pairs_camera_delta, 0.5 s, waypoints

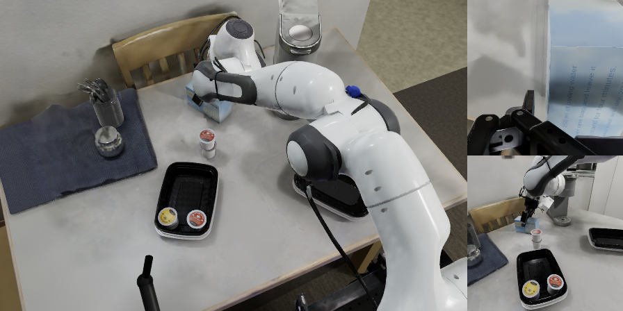R -80 -183 1453, -27 36 89, -61 66 -44, 84. Camera 1159, 0 -56 -83

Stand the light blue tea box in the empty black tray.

position x=+1 y=+1 z=+0 grip=-23
